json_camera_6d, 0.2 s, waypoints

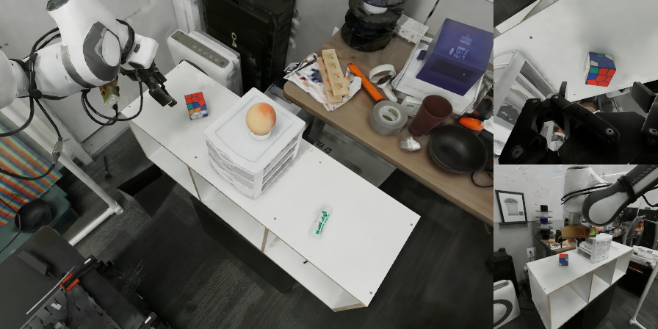R -215 -198 877, 35 31 89, -42 -80 44, 88. Camera 1142, 0 -45 -89
{"arm": {"position": [-0.215, -0.198, 0.877], "rotation": [-0.840, 0.521, 0.150, -0.416, -0.797, 0.438], "gripper": 0.088}}

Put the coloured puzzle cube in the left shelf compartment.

{"arm": {"position": [-0.218, -0.211, 0.924], "rotation": [-0.846, 0.446, 0.292, -0.300, -0.851, 0.431], "gripper": 0.088}}
